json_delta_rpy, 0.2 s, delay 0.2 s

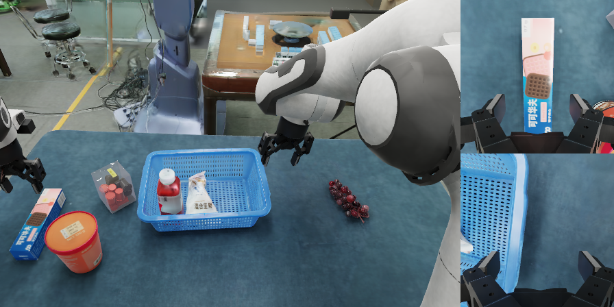R 592 -122 152, -5 17 -98, 28 -94 -17, 79. L 451 525 154, -1 0 -100, 4 -100 0, 66. Camera -86 -12 771, 75 3 -66, 5 -100 2

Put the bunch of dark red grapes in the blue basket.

{"right": {"position": {"x": 1.6, "y": -28.6, "z": -2.1}, "rotation": {"roll": -1.3, "pitch": -0.3, "yaw": 0.9}}}
